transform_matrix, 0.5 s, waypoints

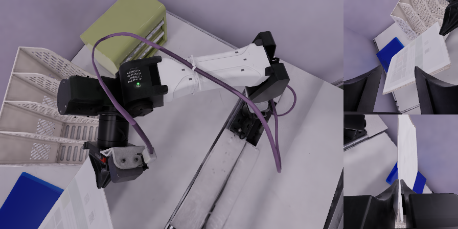R 253 134 325, -44 86 -27, 59 50 64, 5. L 175 270 463, 90 -24 -38, -39 -81 -43, 59. Camera 150 21 736, 14 -21 -97, -85 -53 -1
right matrix: -0.680 0.589 -0.437 0.253 -0.122 0.497 0.859 0.134 0.723 0.637 -0.267 0.325; gripper: 0.005
left matrix: 0.205 -0.395 0.895 0.175 -0.533 -0.813 -0.236 0.270 0.821 -0.428 -0.377 0.463; gripper: 0.059

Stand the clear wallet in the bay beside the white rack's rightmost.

right matrix: -0.623 0.601 -0.502 0.259 -0.132 0.551 0.824 0.125 0.771 0.579 -0.264 0.319; gripper: 0.000
left matrix: -0.014 -0.533 0.846 0.136 -0.852 -0.436 -0.289 0.294 0.523 -0.725 -0.449 0.389; gripper: 0.060
